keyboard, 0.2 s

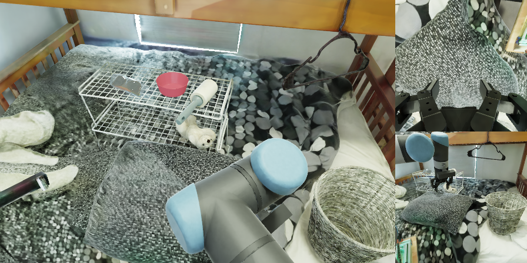R 67 545 284, -17 95 26, -80 2 -60, 62. Camera 938, 1 71 71, 100 -1 0

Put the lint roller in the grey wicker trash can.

> a20 r12 w49 i4 e10 j2 x1
